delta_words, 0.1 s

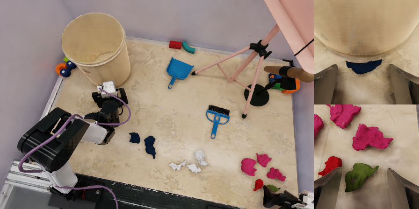R 456 723 -100, 19 50 84, 97 1 -22, 70. L -214 736 315, -19 26 95, 98 4 19, 79. Camera 755, 0 94 33, 100 0 0

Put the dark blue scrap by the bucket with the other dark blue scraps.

R right 0 open 1 L right 3 up 3 away 5 tipaway 1 tipright 1 open 1
